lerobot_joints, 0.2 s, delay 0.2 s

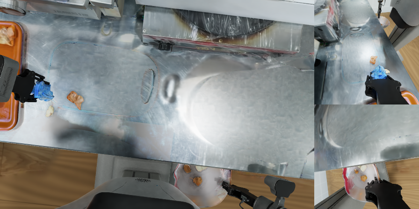R joints -44 99 -76 -100 -107 -91 150, 10 -295 -61, 9 49 -87, -15 -86 -49, 4. L joints -29 -48 128 74 59 78 -76, 265 323 73, -9 -40 -91, -98 21 0, 37. Camera 278 15 808, -2 -4 -100, 12 -99 4
{"right_j1.pos": -44.3, "right_j2.pos": 99.3, "right_j3.pos": -76.4, "right_j4.pos": -99.9, "right_j5.pos": -107.3, "right_j6.pos": -91.2, "right_j7.pos": 150.5, "right_grip.pos": 6, "left_j1.pos": -29.1, "left_j2.pos": -48.5, "left_j3.pos": 128.3, "left_j4.pos": 73.9, "left_j5.pos": 59.5, "left_j6.pos": 77.6, "left_j7.pos": -76.0, "left_grip.pos": 59}

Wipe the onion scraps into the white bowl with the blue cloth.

{"right_j1.pos": -46.7, "right_j2.pos": 102.0, "right_j3.pos": -78.8, "right_j4.pos": -104.9, "right_j5.pos": -109.7, "right_j6.pos": -90.6, "right_j7.pos": 152.8, "right_grip.pos": 0, "left_j1.pos": -25.0, "left_j2.pos": -50.8, "left_j3.pos": 130.1, "left_j4.pos": 80.0, "left_j5.pos": 62.2, "left_j6.pos": 68.6, "left_j7.pos": -81.9, "left_grip.pos": 0}
